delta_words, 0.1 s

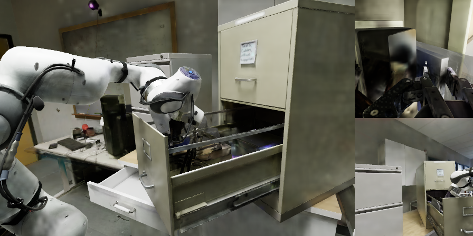R -42 294 787, -23 82 52, -34 -57 75, 29. Camera 589, -1 24 97, 100 5 0

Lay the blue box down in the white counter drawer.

R down 12 away 4 ccw 1 close 3
